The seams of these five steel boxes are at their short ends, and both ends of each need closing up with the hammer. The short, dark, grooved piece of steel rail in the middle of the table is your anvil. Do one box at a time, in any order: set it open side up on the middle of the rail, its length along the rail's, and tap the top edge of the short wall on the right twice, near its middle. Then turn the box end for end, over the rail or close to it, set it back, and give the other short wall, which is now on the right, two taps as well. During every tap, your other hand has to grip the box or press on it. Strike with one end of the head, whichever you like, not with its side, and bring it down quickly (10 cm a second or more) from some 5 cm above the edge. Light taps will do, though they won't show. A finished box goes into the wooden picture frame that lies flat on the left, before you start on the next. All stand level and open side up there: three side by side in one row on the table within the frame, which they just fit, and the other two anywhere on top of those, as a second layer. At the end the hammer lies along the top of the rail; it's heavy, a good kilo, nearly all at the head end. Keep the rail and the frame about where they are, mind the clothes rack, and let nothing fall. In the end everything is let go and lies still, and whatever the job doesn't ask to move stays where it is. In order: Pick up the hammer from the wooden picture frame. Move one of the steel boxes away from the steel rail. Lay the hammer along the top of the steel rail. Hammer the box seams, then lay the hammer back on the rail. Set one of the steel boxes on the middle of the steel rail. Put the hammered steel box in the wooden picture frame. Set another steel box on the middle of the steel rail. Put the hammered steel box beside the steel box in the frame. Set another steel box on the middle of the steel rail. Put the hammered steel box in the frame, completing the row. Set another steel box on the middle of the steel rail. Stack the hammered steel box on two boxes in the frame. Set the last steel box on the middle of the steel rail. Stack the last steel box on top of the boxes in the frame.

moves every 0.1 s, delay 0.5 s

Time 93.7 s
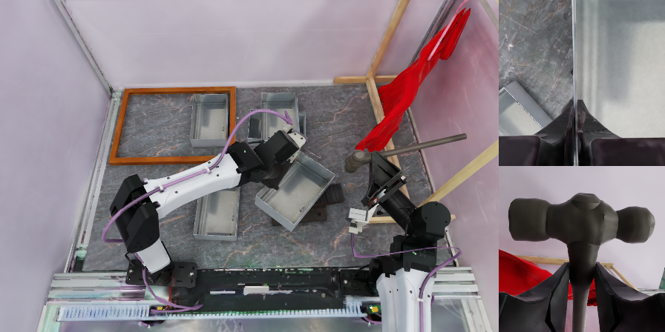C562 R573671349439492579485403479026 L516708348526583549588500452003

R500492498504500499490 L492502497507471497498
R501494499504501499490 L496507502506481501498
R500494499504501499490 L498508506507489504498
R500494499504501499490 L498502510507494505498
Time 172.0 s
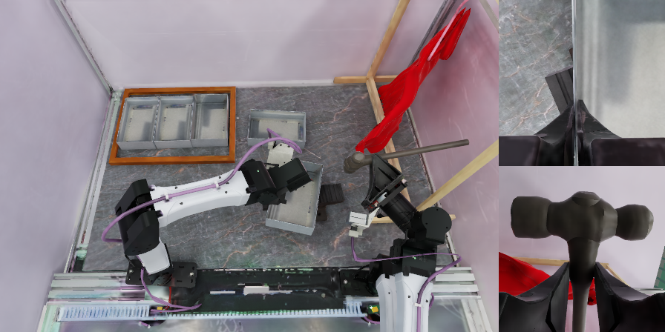C562 R572670346438490578486404476025 L515710341510581557599497487003

R501492499505501499490 L490504507505495506498
R501492499505501499490 L490504506504497506498
R501493499505501499490 L490503506503497505498
R500492498505501499490 L490503506503497505498
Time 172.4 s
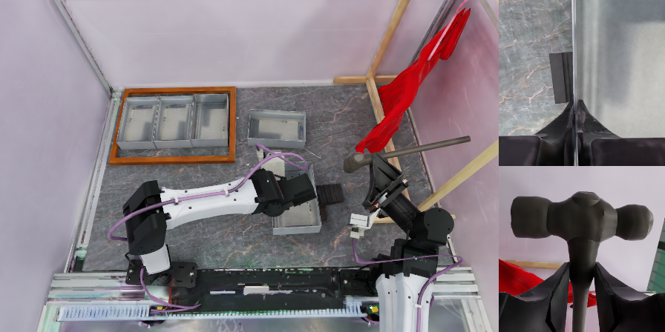C562 R571667345436489576485405473025 L514714338500581559600495507003

R500492498505501499490 L490503506503497505498
R501493499505501499490 L490503506503497505498
R501493500504501499490 L490503506502497505498
R501493499504501499490 L490503506502497505498
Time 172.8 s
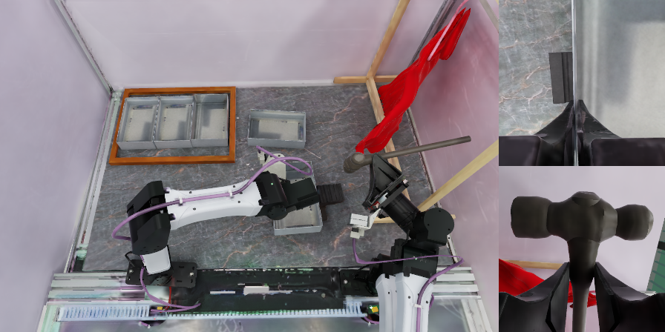C562 R571667345436489576485405473025 L515714338499579561600496508003

R501493499505501499490 L490503506502497505498
R500492498505501499490 L490503506502497505498
R500493499505501499490 L490503506502497505498
R500493499505501499490 L490503506502497505498
R500494499504500499490 L490503506502497504498
R499494498504499499490 L490503506502497504498
R498494498504499498490 L490503506503497504498
R497493497505499498490 L490503506503497504498
